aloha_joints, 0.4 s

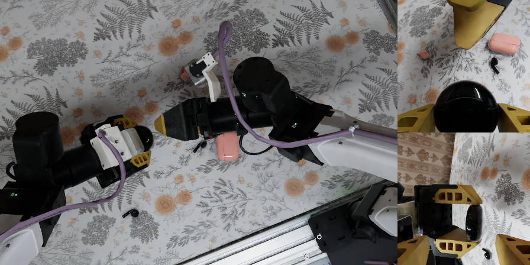R joints 29 87 36 26 -39 58, 282 -13 142, 29 90 -34, 17 -39 -90, 56. L joints -28 90 44 -1 44 45, 282 47 100, 15 -83 -53, -99 -11 -11, 49. Camera 133 -6 762, 18 -8 -98, -36 -93 1
[-0.482, 1.573, 0.769, -0.021, 0.763, 0.793, 0.52, 0.507, 1.512, 0.631, 0.448, -0.674, 1.006, 0.60]

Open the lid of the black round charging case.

[-0.471, 1.517, 0.760, 0.048, 0.811, 0.774, 0.46, 0.556, 1.569, 0.643, 0.546, -0.627, 1.029, 0.60]
